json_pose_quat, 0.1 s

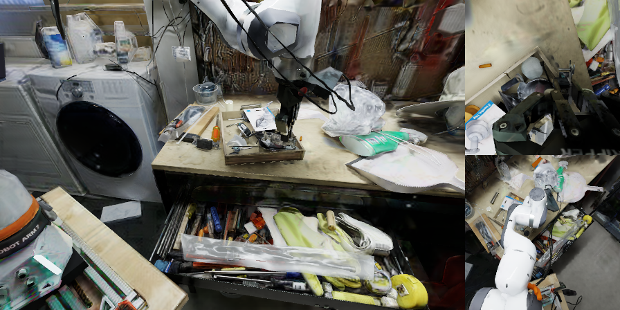R 564 -314 99, 2 -4 -100, -100 -9 -2, 22. Camera 35 -515 438, 65 48 -60, 59 -81 -1
{"arm": {"position": [0.564, -0.314, 0.099], "rotation": [0.005, 0.738, -0.675, 0.021], "gripper": 0.022}}

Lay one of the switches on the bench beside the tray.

{"arm": {"position": [0.570, -0.354, 0.090], "rotation": [-0.009, 0.795, -0.607, 0.007], "gripper": 0.000}}
